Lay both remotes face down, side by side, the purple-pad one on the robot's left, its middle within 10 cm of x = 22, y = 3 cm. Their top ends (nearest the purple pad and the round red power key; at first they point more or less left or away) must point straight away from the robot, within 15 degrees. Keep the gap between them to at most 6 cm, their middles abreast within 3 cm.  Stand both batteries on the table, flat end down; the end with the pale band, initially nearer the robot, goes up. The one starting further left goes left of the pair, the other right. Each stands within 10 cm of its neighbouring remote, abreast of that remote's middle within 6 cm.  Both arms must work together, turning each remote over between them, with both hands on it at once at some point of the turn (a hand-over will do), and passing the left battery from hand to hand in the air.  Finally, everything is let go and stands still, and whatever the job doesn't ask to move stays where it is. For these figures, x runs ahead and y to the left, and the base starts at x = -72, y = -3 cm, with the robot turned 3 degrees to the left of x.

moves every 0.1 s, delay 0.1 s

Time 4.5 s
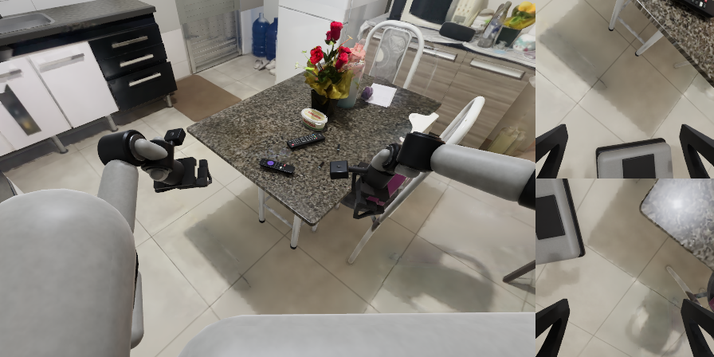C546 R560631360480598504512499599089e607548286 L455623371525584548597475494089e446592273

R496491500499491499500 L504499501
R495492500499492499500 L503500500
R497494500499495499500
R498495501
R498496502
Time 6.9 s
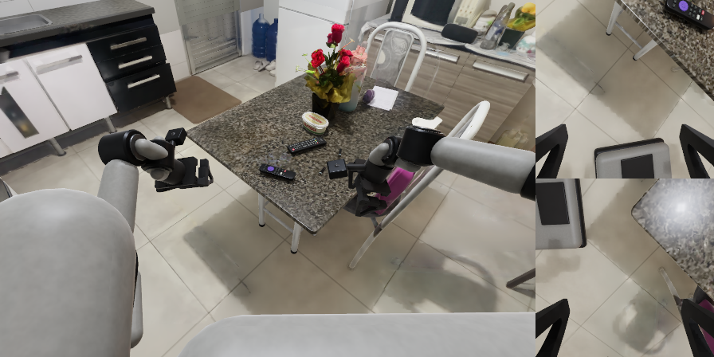C546 R560634361482598500503500600089e607551288 L456629373527584548596474492089e446597275

B520500500
B520500500
B520500500
B520500500
B520500500
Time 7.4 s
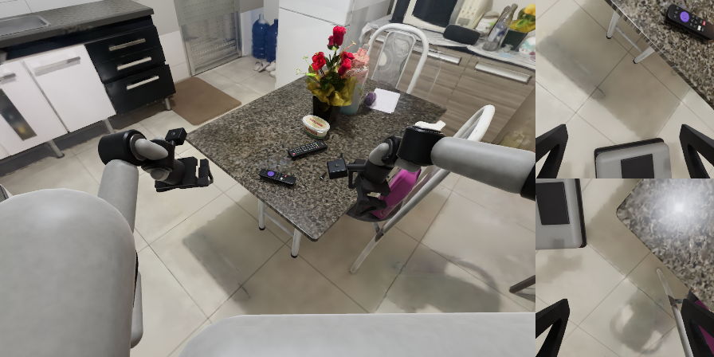C546 R554634360482598500502500600089e602551288 L451628371526584548596474493089e442597273

B520500500
B520500500
B520500500
B519500500
B519500500
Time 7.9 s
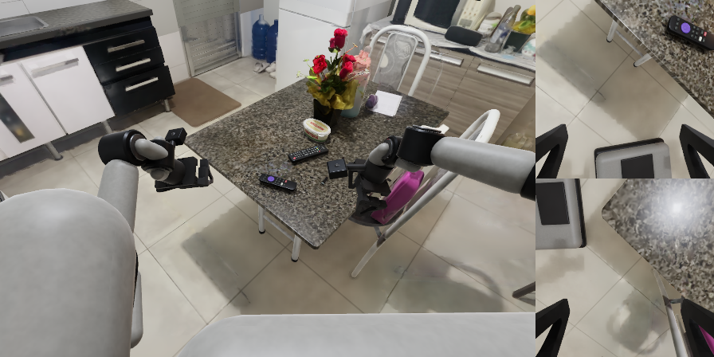C546 R559631359482598500502500600089e607547286 L455625370526584548596474493089e446593272

B519500500
B520500500
B520500500
B520500500
B520500500
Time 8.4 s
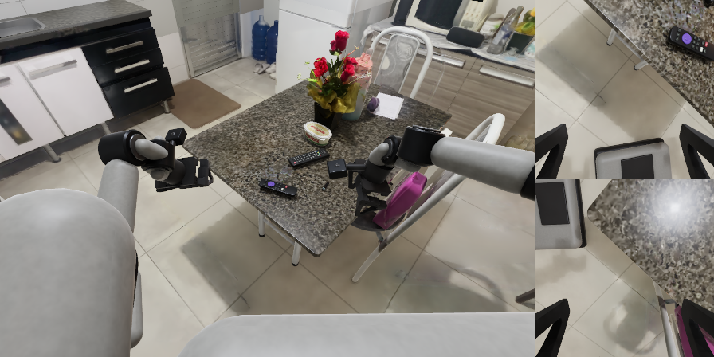C546 R557636361482598500503500600089e604553288 L453630372526584548596474492089e443598274

B520500500
B520500500
B520500500
B520500500
B520500500
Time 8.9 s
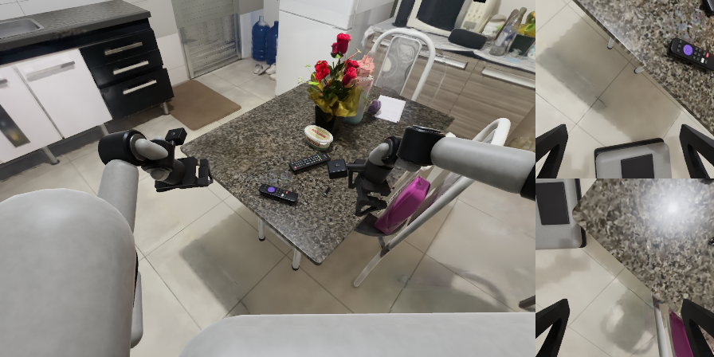C546 R553632360482598500502500600089e601549287 L450626371526584548596474493089e440594273

B519500500
B519500500
B519500500
B520500500
B520500500
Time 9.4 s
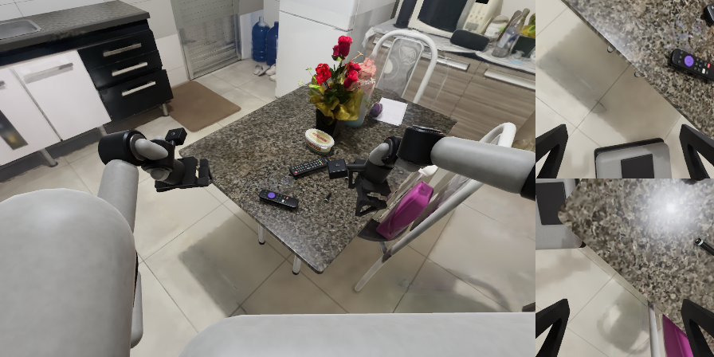C546 R560632355482598500502500600089e608549283 L456626367526584548596474492089e447594269

B520500500
B520500500
B520500500
B520500500
B520500500
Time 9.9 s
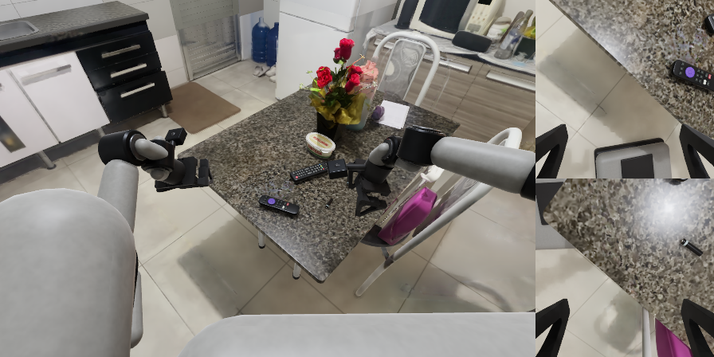C546 R559636359482598500502500600089e607553287 L455630370526584548596474493089e446598272

B520500500
B520500500
B520500500
B520500500
B519500500
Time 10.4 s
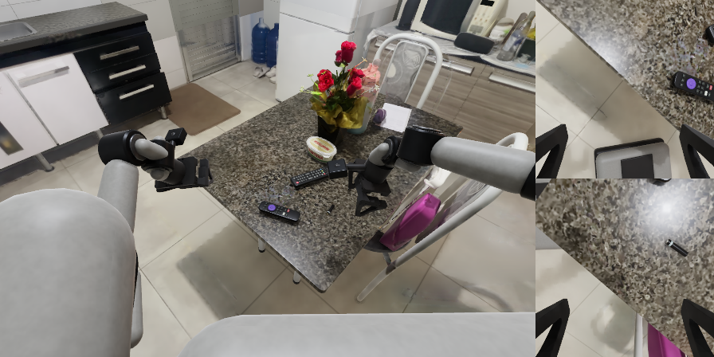C546 R560633360482598500503500600089e608550287 L457628372527584548596474492089e447596274

B519500500
B519500500
B520500500
B520500500
B520500500
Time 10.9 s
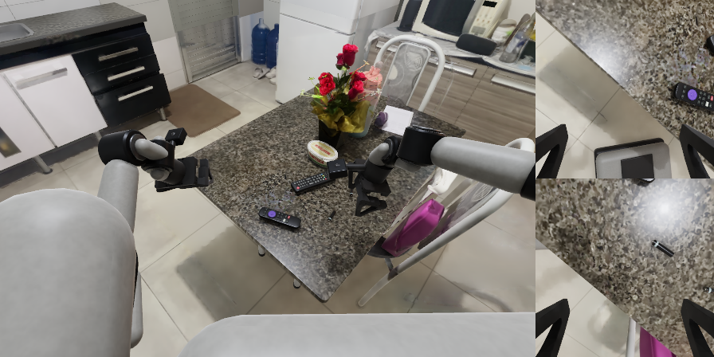C546 R553634361482598500503500600089e600551288 L449628372526584548596474492089e439596274

B520500500
B520500500
B520500500
B520500500
B520500500
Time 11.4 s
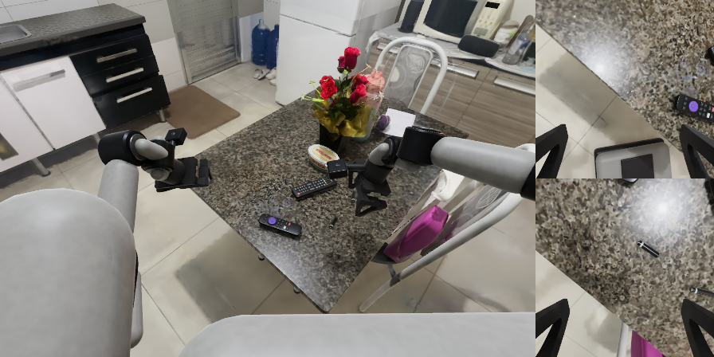C546 R557634360482598500502500600089e605551287 L453629371526584548596474493089e444597272

B520500500
B520500500
B520500500
B519500500
B519500500
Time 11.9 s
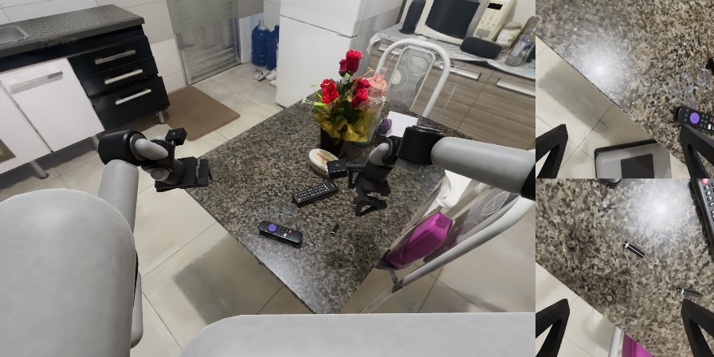C545 R557630363482598500503500600089e605547290 L454625375527584548596474492089e444593277

B519500500
B520500500
B520500500
B520500500
B520500500
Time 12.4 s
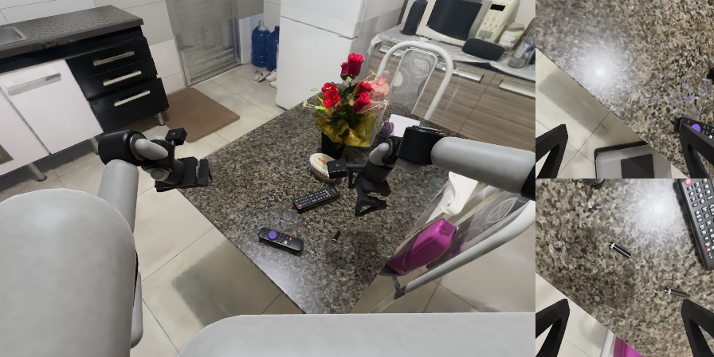C546 R559634359482598500502500600089e607551286 L456629370526584548596474492089e446597272

B520500500
B520500500
B520500500
B520500500
B520500500
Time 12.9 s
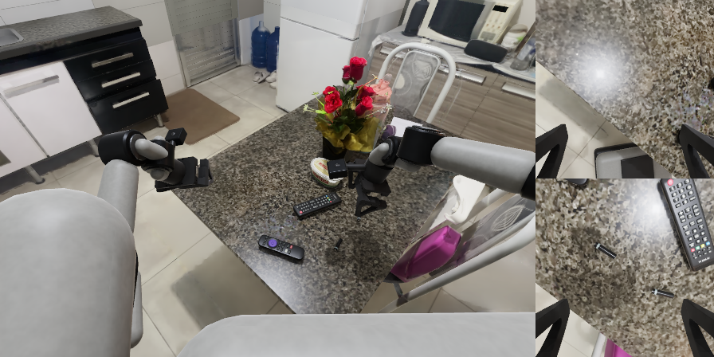C546 R559634358482598500503500600089e606551285 L456628370527584548596474492089e445596272

B520500500
B520500500
B519500500
B519500500
B519500500
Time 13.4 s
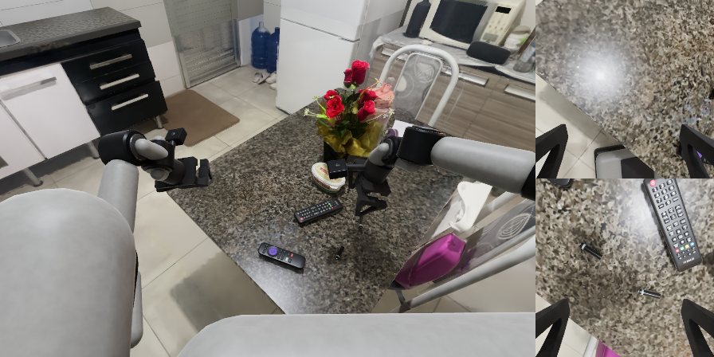C546 R557638362482598500502500600089e605554290 L454632374526584548596474492089e444600276

B520500500
B520500500
B520500500
B520500500
B520500500
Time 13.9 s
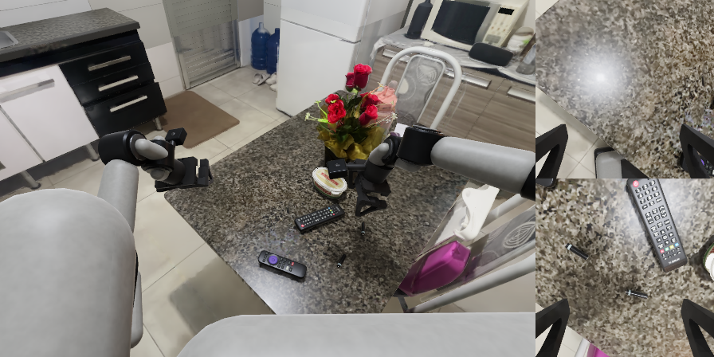C546 R558632361482598500503500600089e606548288 L455626373526584548596474492089e445594275

B520500500
B520500500
B520500500
B515500500
B509500500
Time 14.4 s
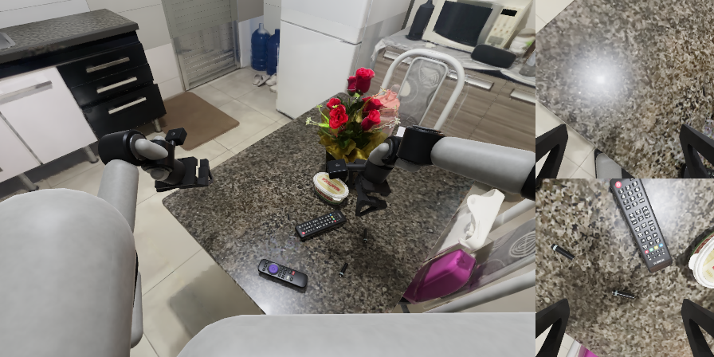C547 R559636358482598500502500600089e608553285 L456630370526584548596474493089e447598271

hold
hold
hold
hold
R497507502500497500480 L500501500500499498500
R494514504500494500480 L501503499500498495500
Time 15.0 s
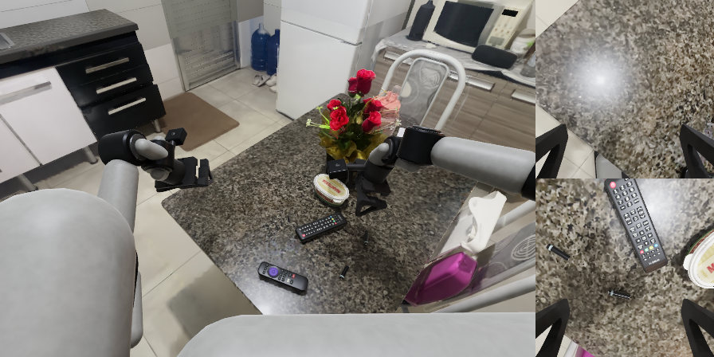C546 R556635358482598500500500600080e603553286 L453629369526584548596474493089e444597270

R490525507500490499490 L502506497500497490500
R486534506499487499500 L502509496499497487500
R485535504498488500500 L503510496499497487500
R485531502498489500500 L503508497499497489500
R488526503499490500500 L502507498500497490500
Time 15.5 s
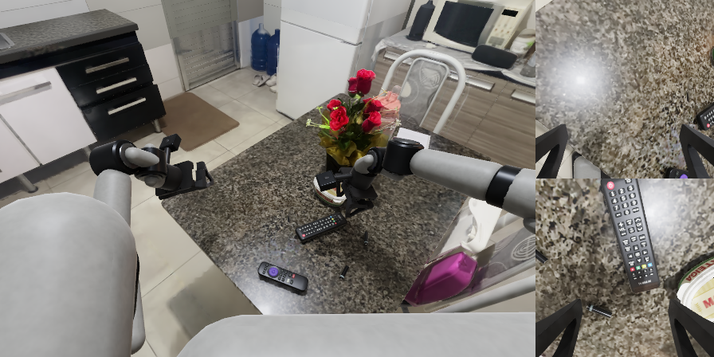C546 R551648362484599497481500598069e597560290 L454632367538578549591458497089e445599268

R490520505500492500500 L502506498500497491500e495499495
R492517503500494500500 L501505498499498493500e493498495
R493515501499495500500 L496506497498498497500
R495512500499497500500 L497504498
R497509500499498499500 L499502499500499497500
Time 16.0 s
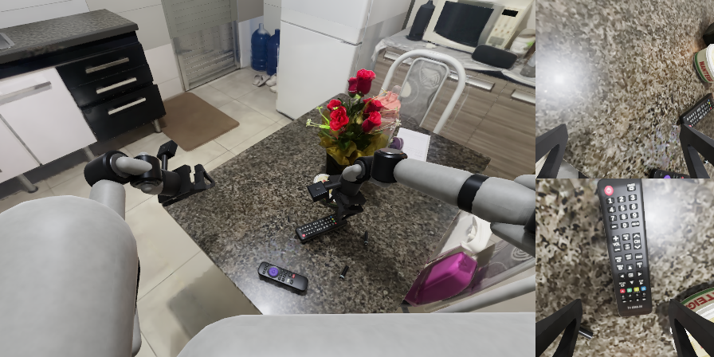C546 R548656364484599496470499595069e591565293 L455634367545574550586448499089e444599267

R497508500499497499500 L499503499500498497500
R497509501499497500500 L498503499500498497500
R497509500499497500500 L499503499500498497500e492497496
R497510499 L500502499500499496500e491496496
R497507498499498500500 L496505497
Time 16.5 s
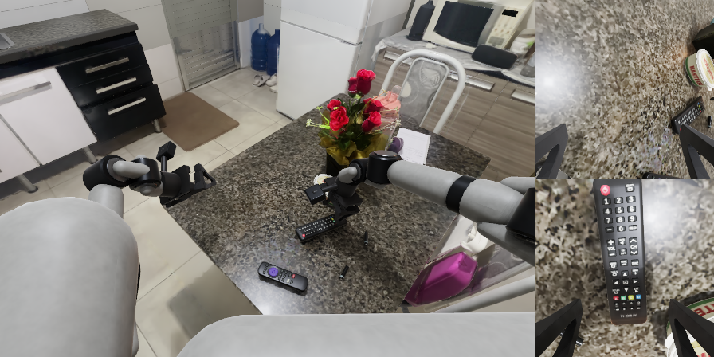C546 R546659365485599495466500594069e588566295 L456634367550570551582442499089e443599266

R499504498 L496504498
R501502499 L498502499
R502503499 L498502499
R501503498 L498502499
R500502498 L498502499
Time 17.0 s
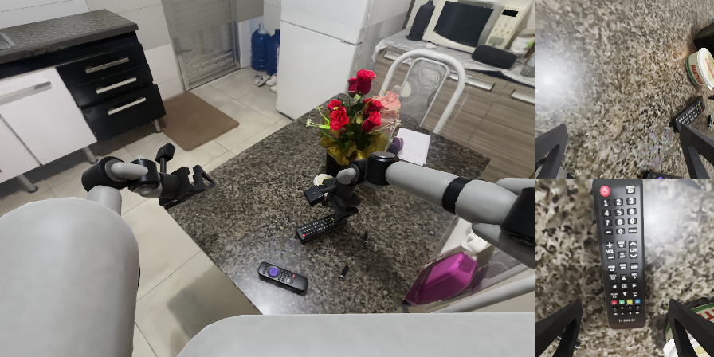C546 R546660366485599495465500594069e587567295 L455635367549571551582443500089e442598265

R500502498
hold
hold
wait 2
R500503500
R501506500
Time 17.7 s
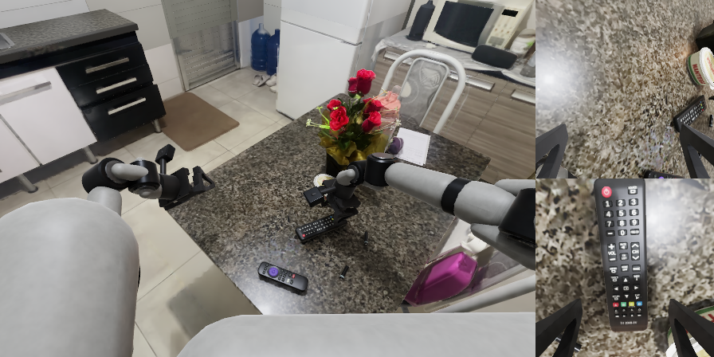C546 R546660365485599494465500594069e586568295 L455635366549571551582443500089e442599265

R500512500
R499516501
R498517500
R497516501
R497513502 Le493495499
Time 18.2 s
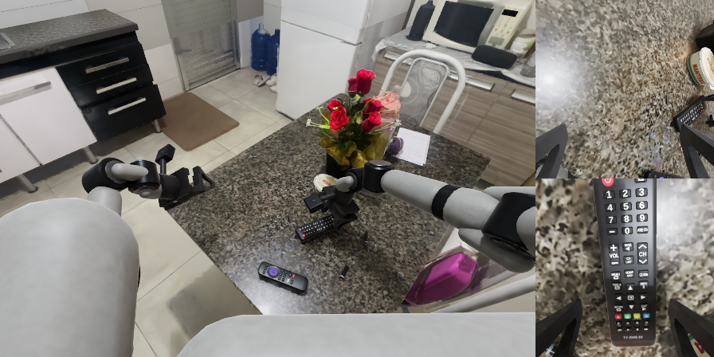C546 R547668364486599492464502593069e582571296 L455635366549571551582443500089e441598265

R497511503 Le492495499
R497508502
R497506502
R498504502 L500498501
R499503503 L500498501
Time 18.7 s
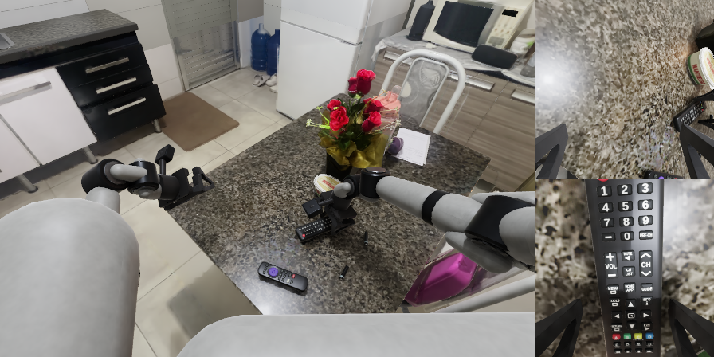C546 R547673364486599492464502593069e579573296 L455635366549571551582443500089e440598265

R498502503
R498502502
R498501502
R499500502
R500499503502501500462
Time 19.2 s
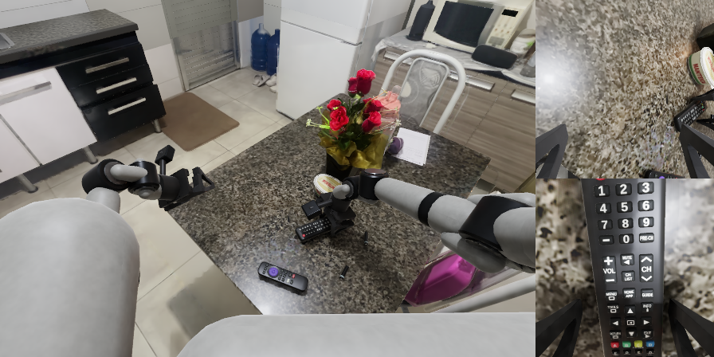C546 R546674364486599492464502593069e578574297 L455636366549571551582443500089e440598265

R499499503502501500462 Le495496500
R499499503502501500476 Le495496500
R500499502501500500487
R500499501501500500487
R499499501501500500487
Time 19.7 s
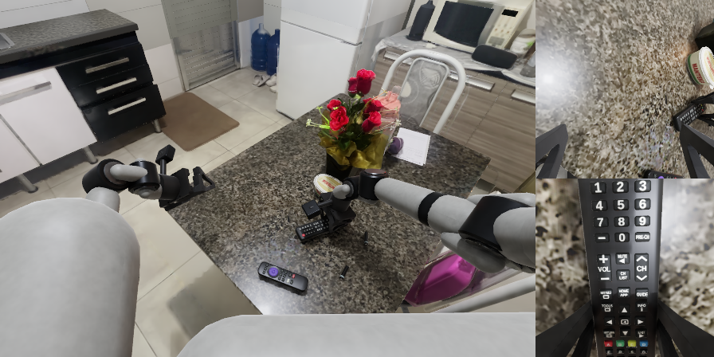C546 R546674365486599493465501594045e578574296 L455635366549571551582443500089e439597264

R499494501
R499489500
R498481500498502502490
R499475500496504503490
R496475500492508505490
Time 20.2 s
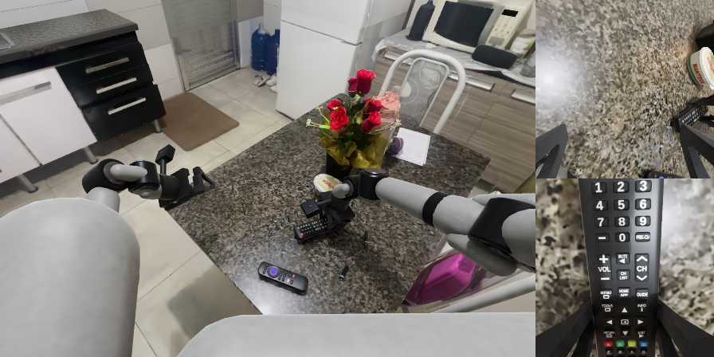C546 R545670364483598492468502595045e580573296 L455635366549571551582443500089e439597264

R492480499489510507490
R489485497487512508490
R485487496487512509490
R485488495487512509490
R487488494487512509490
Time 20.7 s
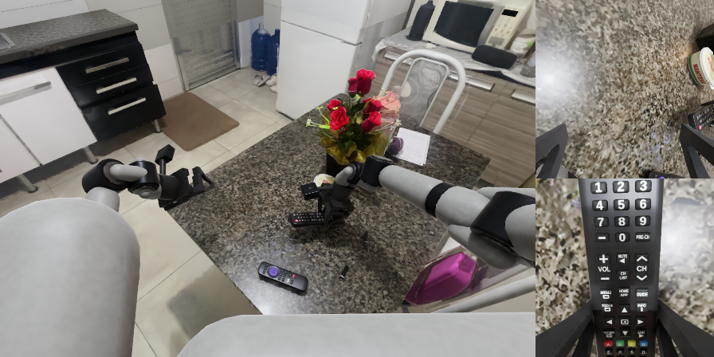C546 R540662363468592479486517597045e580572297 L455635366549571551582443500089e439597264

R487489493486513509490
R486490493486513509490
R486489493486512509490
R485488493486512510490
R485488493486512510490
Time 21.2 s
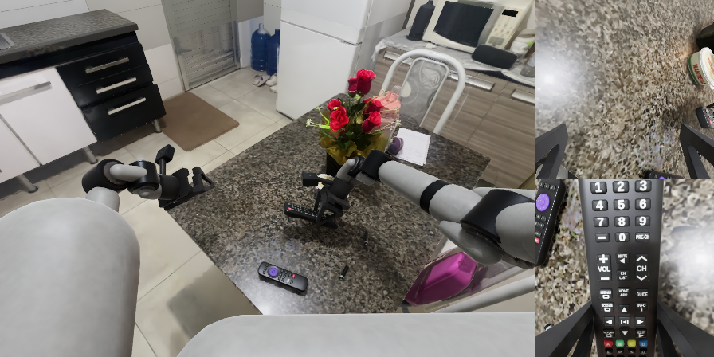C546 R534658360449580469504538592045e578573298 L455635366549571551582443500089e438597264

R486489493486512510490 Le495496499
R485489493486512510490 L503499499499500498480e495496499
R485488493487512510490 L504499498499501497480
R485488493487512510490 L510499497499502493488
R486488494486512510490e499497502 L517500495499503489500
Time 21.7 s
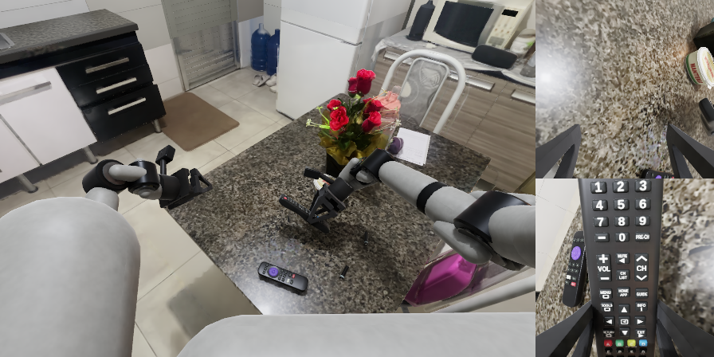C546 R528654357431564466516559579045e577574298 L456636366552570550580440501068e437596264

R486486495487512510490e499496502 L523499494499503486500
R486484497487512510490 L525499493498504484500
R488485498488512509490 L527500492498504483500
R489487498488513509490 L527501491498504484500
R487488496488513509490 L528498492498504483500e496497500
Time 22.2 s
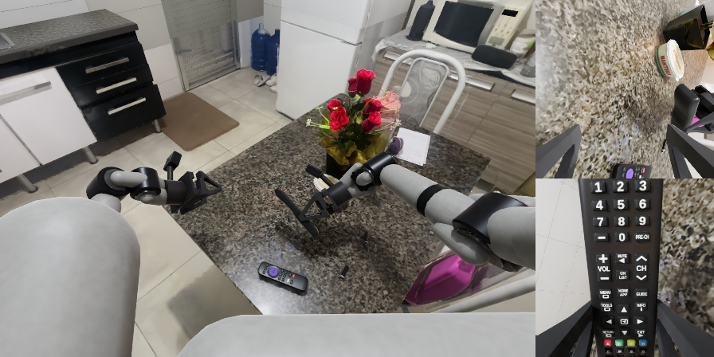C546 R521648354415544470520578559045e577576297 L466635364569556546564423498068e438596265

R488488496488513510490 L527500491497504483500e495495500
R489488497488513510490 L521500493498504484500
R489488497488513509490 L519495497500503485500
R489488496488512509490 L523496495499503485500
R489488496488512509490 L524498494498503484500
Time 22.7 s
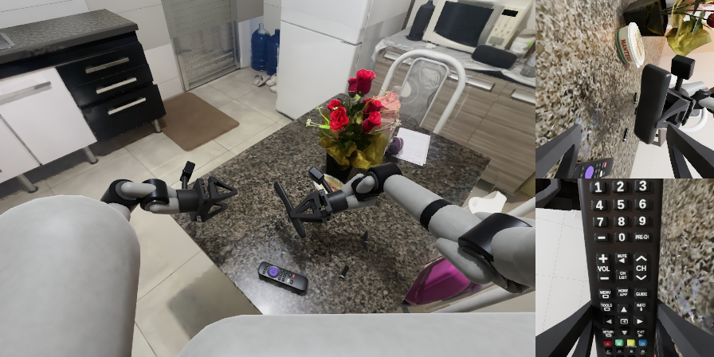C546 R514643352405525483518592535045e579582292 L478636360584537539541409498068e438595266

R489488497488513509490 L525497494499504483500
R489489496488513510490 L524496495499504484500
R489490495488511509490 L521496496499503486500
R491492495490509508490 L519496497499502487500
R491490498493508507490 L516496498500502489500
